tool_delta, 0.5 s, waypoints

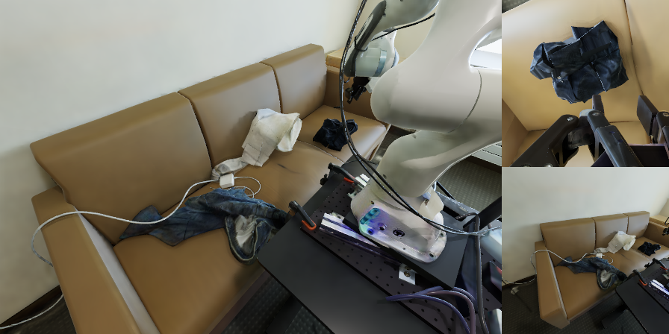R 504 503 1006, 7 95 31, -88 20 -42, 40. Camera 876, 0 69 72, 100 0 0

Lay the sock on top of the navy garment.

R506515396500501493499
